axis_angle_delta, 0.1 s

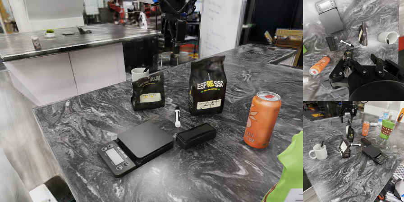R 576 30 235, 3 5 -100, 50 86 6, 71. Camera 36 -367 388, 65 60 -47, 66 -75 -3

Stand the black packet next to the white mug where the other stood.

position: -2.7 3.5 -2.1; rotation: 0.64 -0.33 0.69 5.6; gripper: 7.1
